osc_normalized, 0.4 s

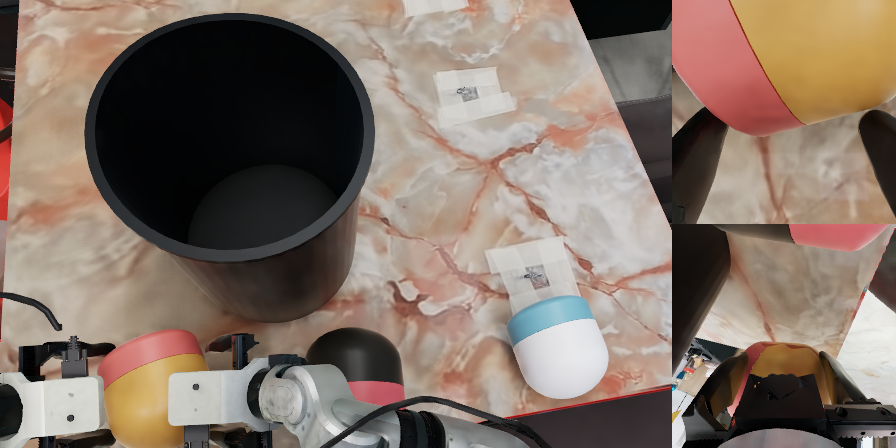R 231 71 354, 36 56 -75, -93 19 -30, 73. L 251 179 367, 17 -51 -84, -94 17 -30, 73. Camera 64 -22 1044, 42 -11 -90, -24 -97 0

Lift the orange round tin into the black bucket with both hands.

[0.082, 0.022, 0.527, 0.100, -0.087, 0.138, -1.00, 0.020, 0.029, 0.566, 0.108, -0.084, 0.160, -1.00]
